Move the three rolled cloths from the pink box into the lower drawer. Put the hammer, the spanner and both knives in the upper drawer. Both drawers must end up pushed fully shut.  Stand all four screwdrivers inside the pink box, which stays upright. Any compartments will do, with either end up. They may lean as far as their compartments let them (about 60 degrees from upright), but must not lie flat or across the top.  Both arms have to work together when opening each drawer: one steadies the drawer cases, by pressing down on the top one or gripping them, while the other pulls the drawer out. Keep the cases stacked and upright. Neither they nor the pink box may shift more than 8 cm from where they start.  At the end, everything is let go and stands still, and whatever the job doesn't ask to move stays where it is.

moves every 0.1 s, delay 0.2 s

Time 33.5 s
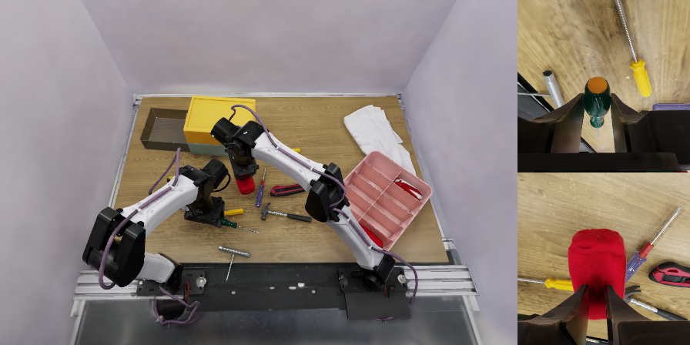C560 R489720370490596526595501531015 L470727334496600500524501597026

R496500506506503500490
R496498507506503500490
R496498507506503500490
R495494508507503501490
R495493508507502501490
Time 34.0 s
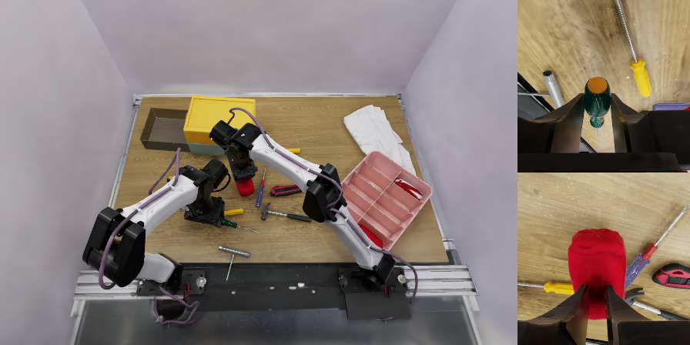C560 R489722370492596525595500530015 L470727334496600500524501597026

R495493508507502501490
R495493508507502501490
R495494507507502501490
R496494506505501501490
R498495504503501501490
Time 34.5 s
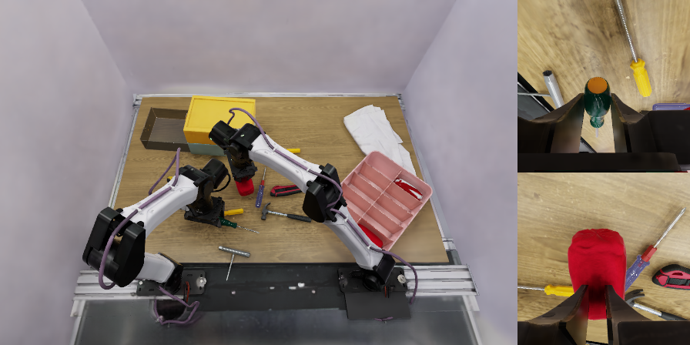C560 R488722370492596527596500529015 L470727334496600500524501597026

R500495502
R500495502
R500496501
R500495501
R500496501
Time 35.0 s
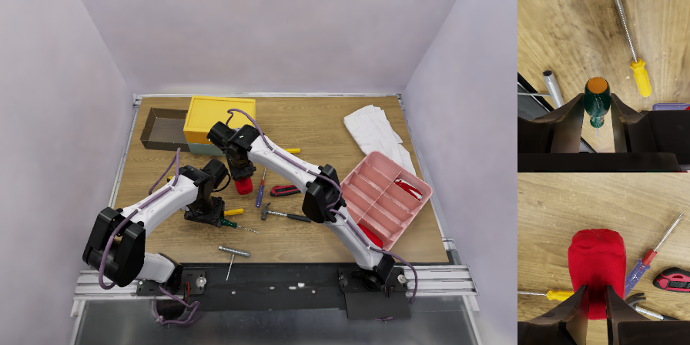C560 R487722371493595531596499528015 L470727334496600500524501597026

R500496501
R500496500
R500497500
R501498500
hold
R502500498
R501500498
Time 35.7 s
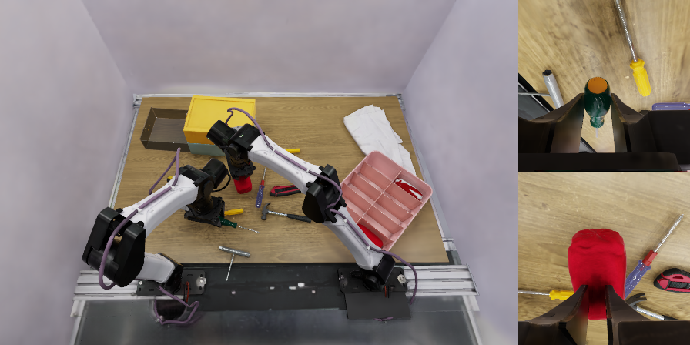C560 R487721372492595531596499528015 L470727334497600500524501597026

R501500498
R501500498
hold
hold
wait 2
R499505500
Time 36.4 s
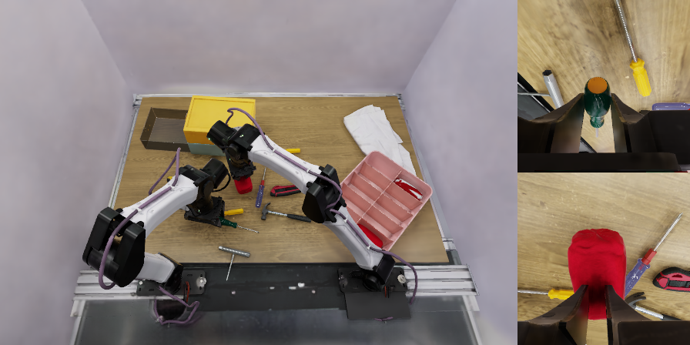C560 R487721371492595531596499528015 L470727334497600500524501597026

R499511500
R499519500
R498524501
R495518503502500503490
R492510505504500505490
R492505505504500505490
R493503505504500505490
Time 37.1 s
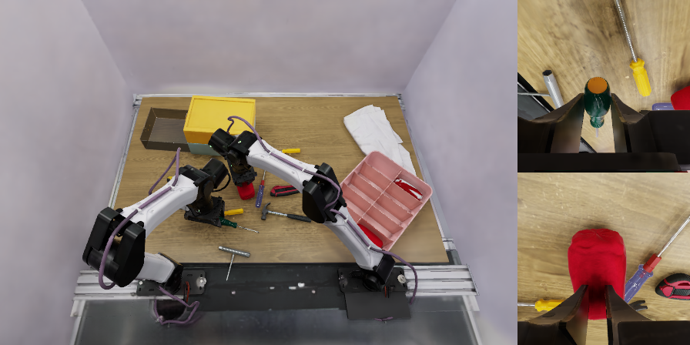C560 R489730370496596528596496528015 L470727334497600500524501597026

R494502505503500504490 L502506503501500499490
R496503503502500503490 L503511505502500499490
R497501503502500502521 L502519504
R497501502501500502521 L501525502
R498500501501500501520 L499527498500500500490
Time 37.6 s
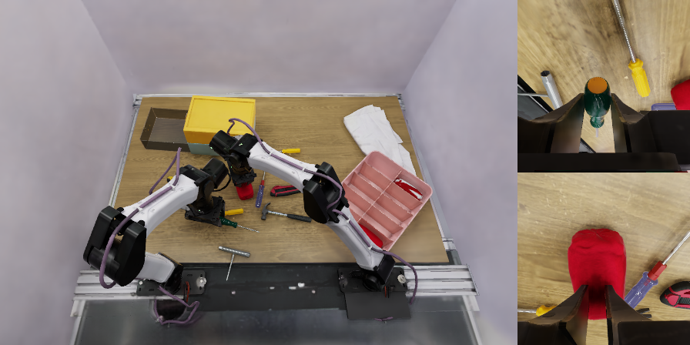C560 R488731371493595530596498528016 L470728335497600501524500597026

R499504501 L499525498
R500497498 L499520499
R501490497 L499518498500500500490
R501478496 L498514497
R502465495 L498511497
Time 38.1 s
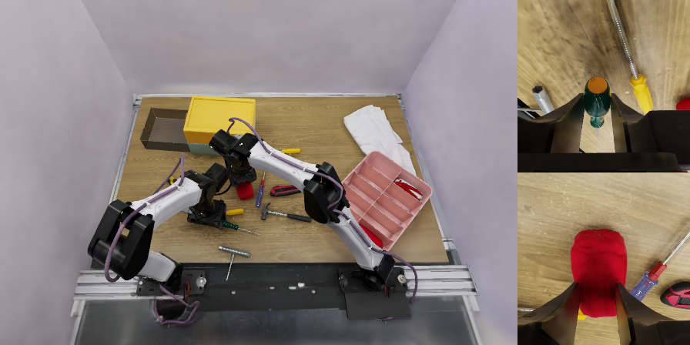C560 R487731371492595531596499528035 L470734335497600500524501597026

R507458491501498501493 L498508497500500500516
R516462486500496500493 L498506497500500500516
R529474478498494498495 L497506496500500500515
R535480476498492498500 L497505496
R538487477498491498500 L496496494498500501500
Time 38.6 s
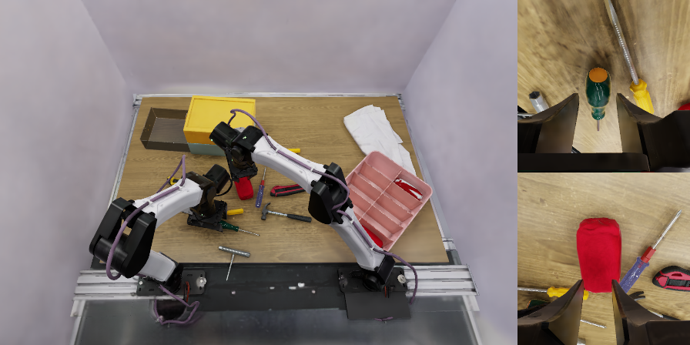C560 R489719370490594532596500528029 L470736335497600500524501597040

R536491481499491500500 L495486492497500502500
R535494485500491501500 L495473495498501502500
R536496487500492501500 L495460499500501503500
R536497487500492501500 L500453507505508504500
R535497486500491501500 L501452509507514507500
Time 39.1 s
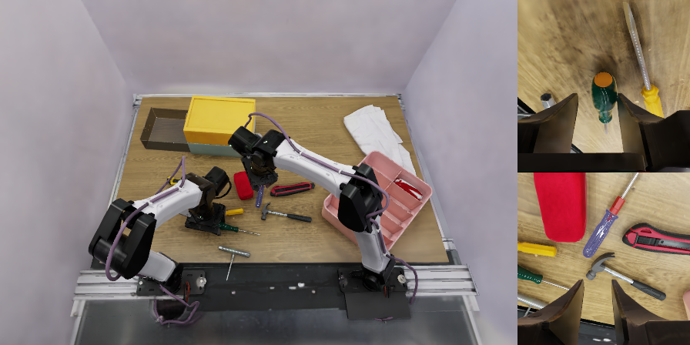C560 R505714359491596527593498536029 L469735332495600497524504597041

R535499485499491500500 L503458511508520511500
R536500485499491500500 L503462514509522514500
R537501485499491500500 L504467518510523515500
R538501483498491499500 L504471521509524516500
R538501483498491499500 L505473523509524517500
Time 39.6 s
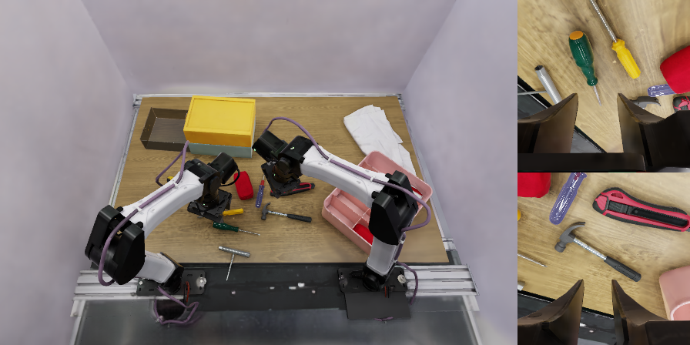C560 R520712351490596525590499543029 L474720338491599510540494591041

R538501483498490499500 L506473525510525517500
R539503481497490498500 L508473527512525516500
R540502481497490498500 L509473529513525516500
R540502481496490498500 L511476534513525515500
R542502478495490497500 L513479538514525515500
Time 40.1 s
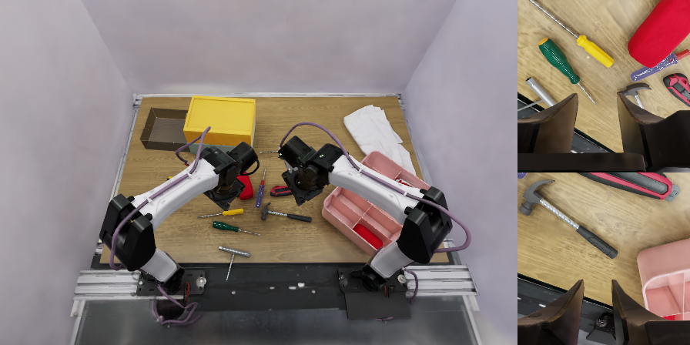C560 R536710345488596523586499550029 L480711347483595526565491575041

R543503477495490496500 L513488540514525515500
R543503475494489496500 L513494542516525515500
R543504475494489496500 L513500543516524513500
R544504475493489495500 L514503544517523512500
R543505474493488495500 L510508537515521511500
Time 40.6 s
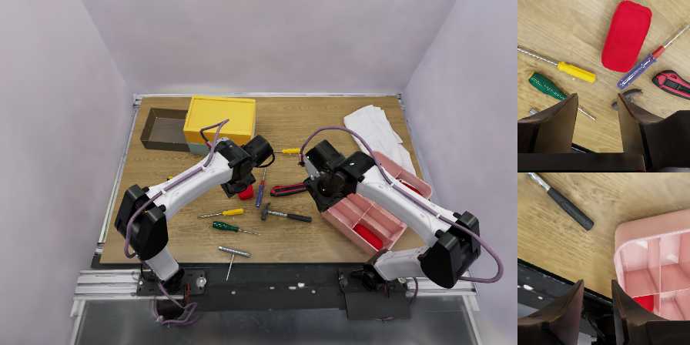C560 R551707338486596523582499557029 L485709357479588542585495552041

R543506474493488495500 L505514529513518511500
R543507473492487496500 L500515520509514510500
R542507473492487496500 L499512516508510508500
R541507474492487497500 L500504513507506505500
R539508474492487497500 L500500511506503503500
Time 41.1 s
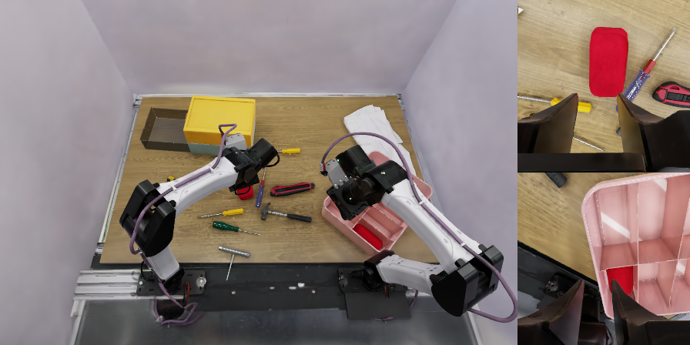C560 R567706332487597521578497562029 L487715364482581555595500532041

R527509480492489498500 L501496510505502502500
R523510481492490499500 L500496509505501502500
R520511483493491499500 L499496508504501502500
R521511483493493500500 L499496507504500502500
R518511484494494500500 L499497506503500502500
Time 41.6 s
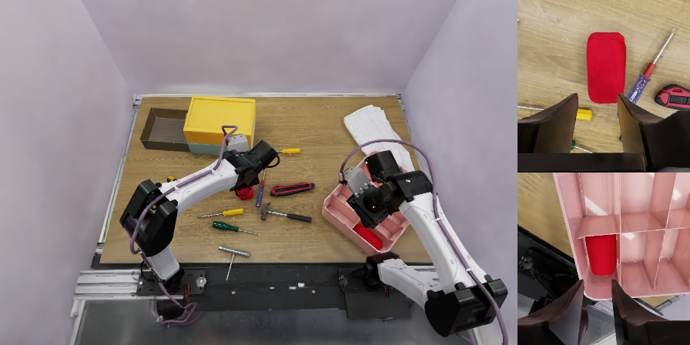C560 R580706326488598518574496567029 L488716366483580558596501528041

R513512486493493501500 L499498504
R509513488493493501500 L500499503
R506512489493494501500
R504511490493495501500
R502512491494496502500
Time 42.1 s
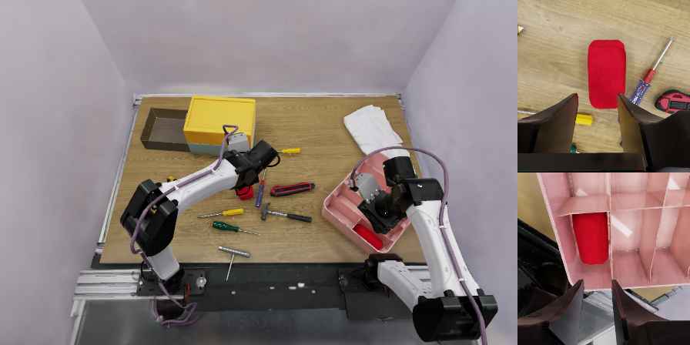C560 R588708323490598517572496569029 L487716367481578560596502528041

R501514491493496502500 L501498500
R499515492494497502500 L501498500
R498513494494497502500 L501498500
R497510496496497502500 L501498500
R497507498496498503500 L501498500
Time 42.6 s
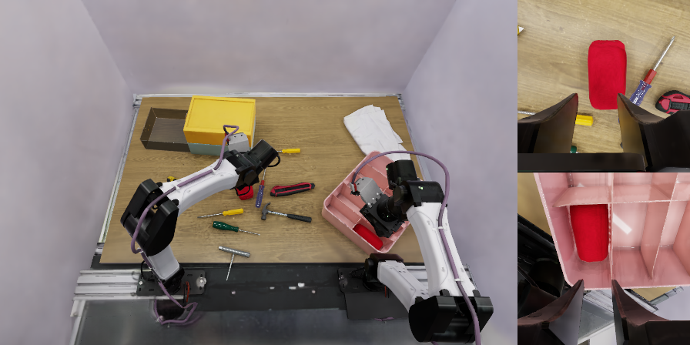C560 R590711321490598514571497571029 L487716368481578560596502528041

R497506499497498503500 L501498500
R497506499496498503500 L501498500
R497506499496498502500 L501498500
R497506499496499502500 L501498500
R498505499
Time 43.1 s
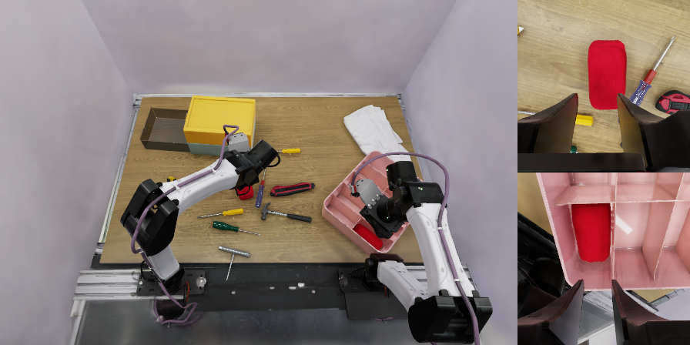C560 R589711320489598514570498571029 L487716368481578560596502528041

R499503500
hold
hold
hold
hold
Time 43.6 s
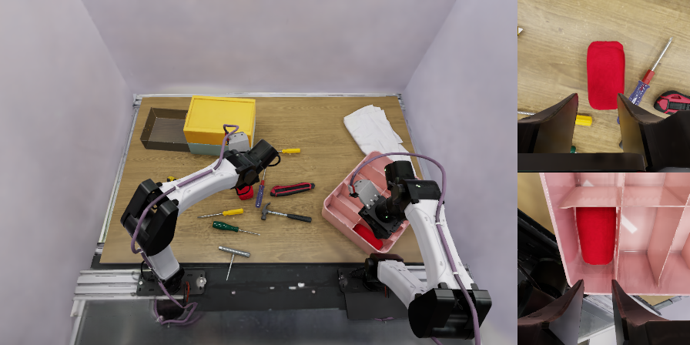C560 R589713320487599510569502572029 L487715368481578560596502528041

hold
R500504499501500500500 L504505504501501499500
R499509498502500500500 L509510508502502498500
R499515497 L509520510501503498500
R499518498 L508530510500503499500
R499519500 L504536508499503501500
R499519502 L500537505498502501500
R499519504 L498532505
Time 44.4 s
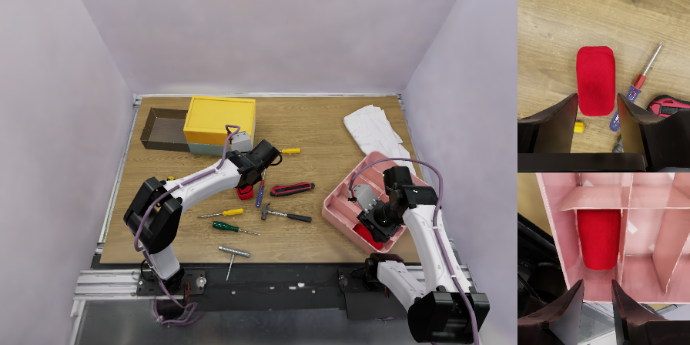C560 R589718318487599510569502572029 L490718370483577562596499526041

R499519505503500500500 L497528505
R499519505503500500500 L496526505
R499519505503500500500 L494526503498501501500
R499519505503500500500 L494522502
R499519504 L495517501
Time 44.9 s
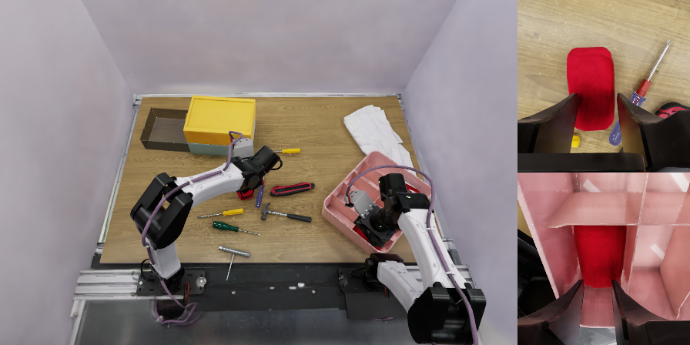C560 R589726318487599510569502572029 L490726371484577562597500525041

R499517503502500500494 L495513500
R499515502501500500494 L494512499
R499513501 L493512499498500501460
R499510501 L492513498498500502460
R499509501501500500476 L492510497497500502472
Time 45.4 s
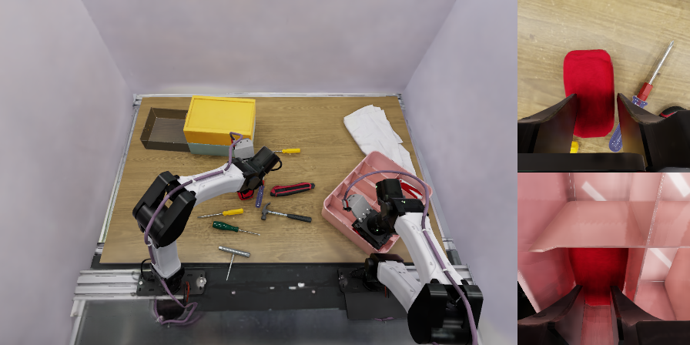C560 R589732318487599511569501572024 L491728372484577562597500524034

R499509501501500500477 L493506495497500502486
R499508500500500500483 L492499494496500503486
R499508500500500500484 L491492493496500504486
R499500500500500500484 L494479495496501503490
R499493500 L498465498497503501490
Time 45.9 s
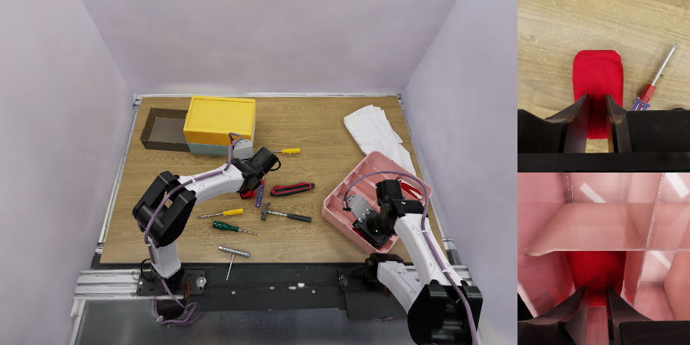C560 R589732318488599512569500572016 L490729372484577562597500524015

R499479500 L490459502498504498490
R499466500 L482455507501504496490
R499453500 L471458508501504495490
R499448498 L468464508502504495490
R499457496 L474476504500505496490
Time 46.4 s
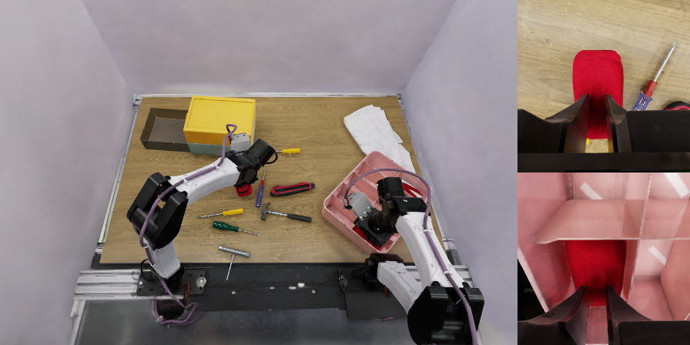C560 R589727319488598512569500572016 L486721373485579559597502522015

R498458496498505500490 L472484502499506497490
R497458496497509500490 L470486504499507496490
R489459505499511500490 L465484507500507495490
R482464513499512500490 L463480510502507493490
R475474519499512500490 L466478512504508492490
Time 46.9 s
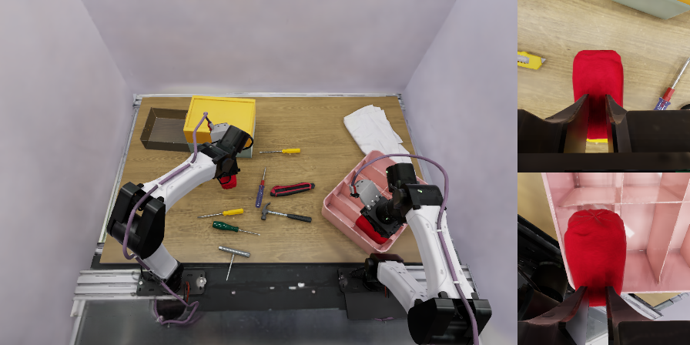C560 R588711321487598516572498570016 L473715376489581558598498520014

R473480523500514499490 L469480511504509492490
R472484527501515499490 L469482512504509492490
R471486532503516499490 L469483512504509492490
R471486536505517500490 L469483512504509492490
R470487539506517500490 L469482512505510491490
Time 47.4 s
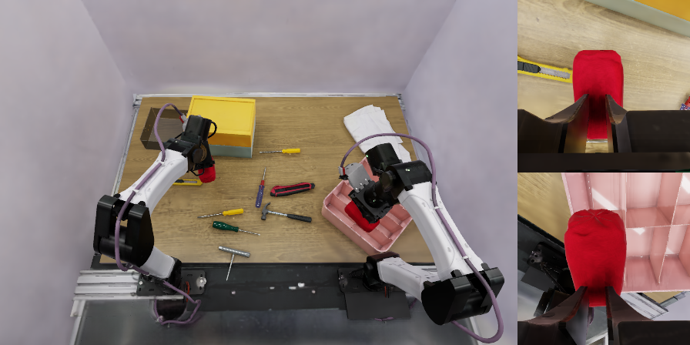C560 R578703328487598512576503565016 L456711380496582557598491519014

R469488539506516501490 L470480513505510491490
R469489540506515501490 L471477515507510491490
R468490540506515501490 L471474518507510491490
R468491540505515500490 L472475520507510491490
R467492541505515500490 L473478524505510491490
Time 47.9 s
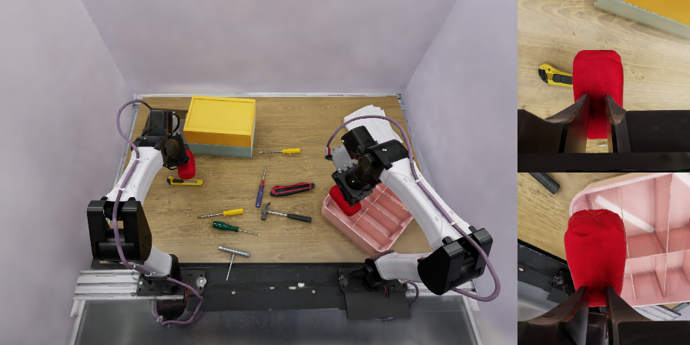C560 R566701340488598514584503554016 L439710383504582557597483516014

R467494541505515500490 L475483525503509490490
R468497540505515500490 L481484530503510490490
R468500538505514500490 L486483534503510490490
R468502537505514500490 L493483538503510489490
R468503537504514499490 L498483540503510489490
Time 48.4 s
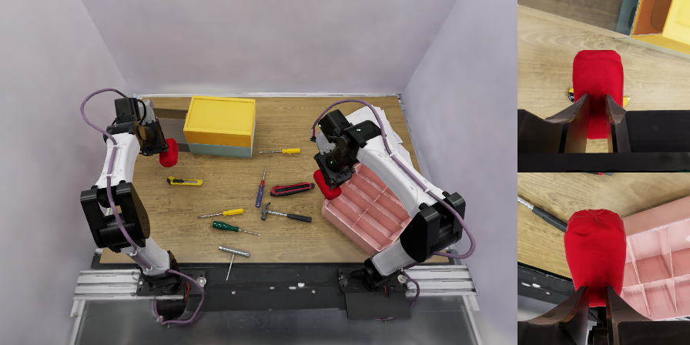C560 R554702353489598515591503542016 L425705393514579559596474512014

R468504538504514499490 L503485540503509488490
R468504538504514499490 L505486539502509488490
R469505536503514498490 L506488540503508488490
R469505535503514498490 L506488542503508489490
R469505534502513498490 L507491541504508489490
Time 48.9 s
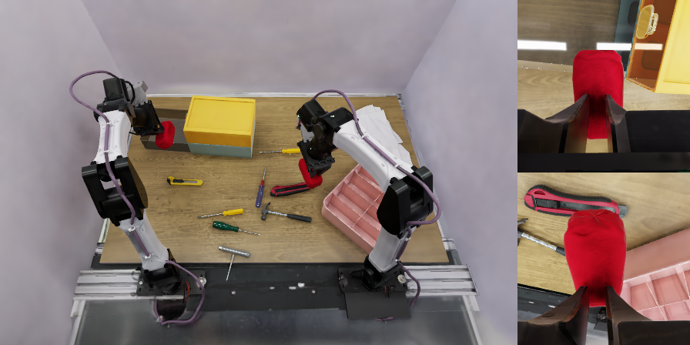C560 R543706365492599515595504530016 L421702410525576559594465505014

R471507530501512497490 L509494541504508489490
R473508529501512496490 L512500533503508489490
R473509528501511496490 L515504525502508489490
R482505518501509496490 L515502511501506490490
R485506515500509496490 L514499503501505492490
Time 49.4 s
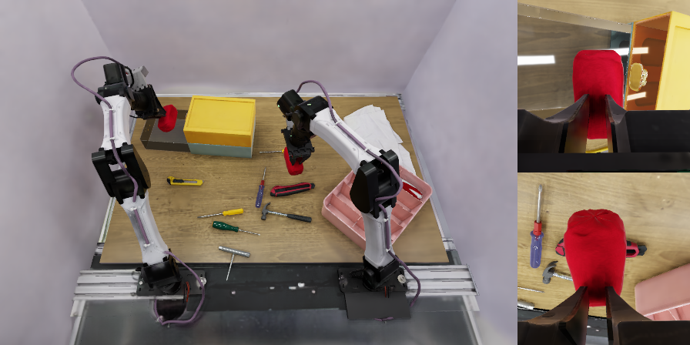C560 R530711379493598516598504518016 L420704428535571561590457498014

R488506511500508496490 L513495499502504493490
R486505514501508496490 L513495500502504494490
R490505509501507496490 L511495500502503494490
R493506504500506495490 L510492501503503495490
R496505502500506495490 L509491501503503496490
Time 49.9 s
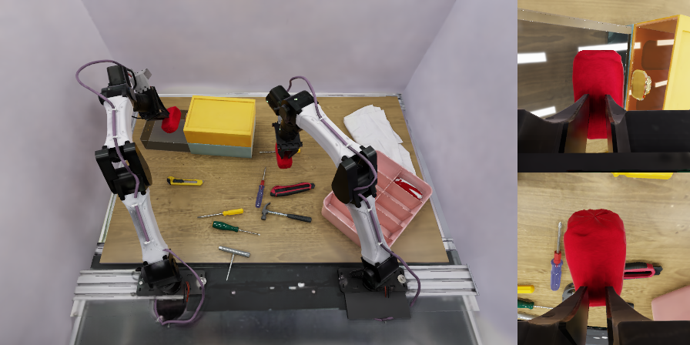C560 R523715388494599516599504510016 L422708429540571558588453497014

R495504504501505495490 L509491502503502496490
R495505504501505496490 L508490502504502496490
R496504502501504496490 L508490502504502496490
R498504499501504496490 L508490501503502496490
R499504499501504496490 L506486502503501498490
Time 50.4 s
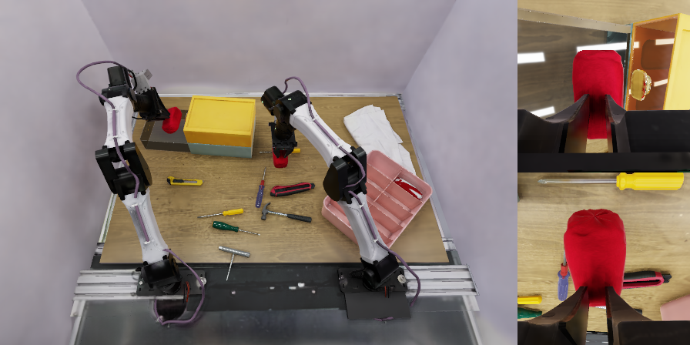C560 R521719390496599514600503506016 L422709429541571558588452496014

R499505499502503496490 L504486502503501499490
R499505499502503496490 L502487502503500500490
R499505500502502496490 L502487502
R498501501503502497490 L501488502
R498499502503502497490 L501489501
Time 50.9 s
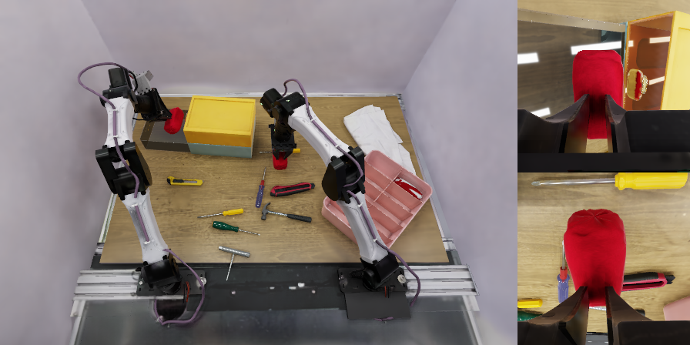C560 R521721389497599513600502503016 L424709429544569557586449495014

R498499502503502497490 L500491501
R498499502503502497490 L500493501
R498499501503501497490 L499498501
R499498501 L499502501
R501498501 L499504500
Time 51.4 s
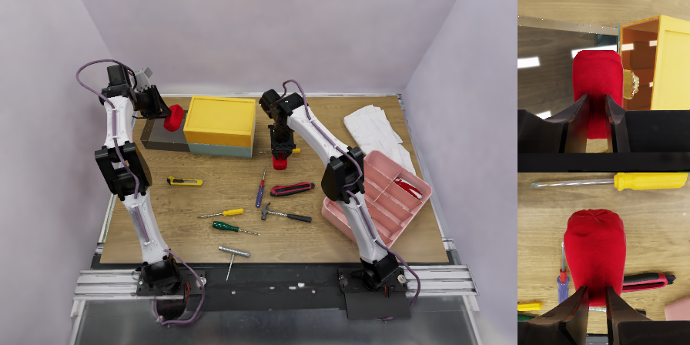C560 R521722390499599514600501503016 L424705430544567559586450493014

R502498502 L499504500
R502498501 L499504500
R501498501 L499504500
L499504500
L499504500
